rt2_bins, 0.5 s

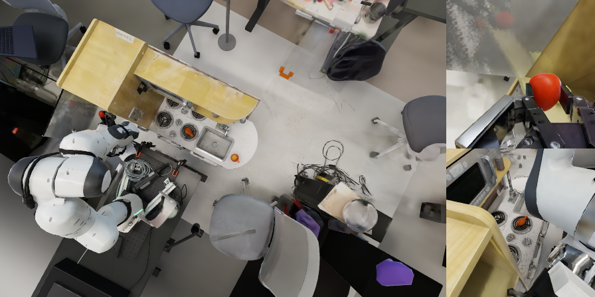R 392 394 258, 33 91 -23, 86 -20 46, 37. Camera 492 -351 1275, 7 4 -100, 49 -87 0

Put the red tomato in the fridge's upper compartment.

0 167 137 111 130 152 74 254
